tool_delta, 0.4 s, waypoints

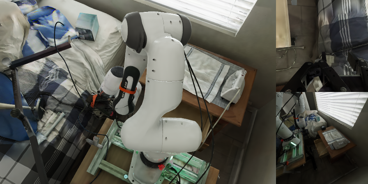R -215 1103 444, -42 90 -15, -83 -30 47, 49. Camera 1433, 1 89 45, 100 -1 0

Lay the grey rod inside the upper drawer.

R613611562495492503501
